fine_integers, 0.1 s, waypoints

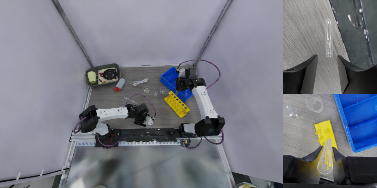R 306 -271 220, 55 18 -81, 30 -95 -1, 19. L 87 24 68, -14 -42 -90, -93 37 -3, 40. Camera -165 6 966, 50 2 -87, -1 -100 -3
30627,-27147,22017,-28652,-4376,-9204,1865,8718,2370,6770,15337,-22805,3908,3975

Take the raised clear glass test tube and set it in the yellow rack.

30427,-27145,21217,-28587,-4057,-9349,0,8712,1870,3770,15966,-22377,4096,4018
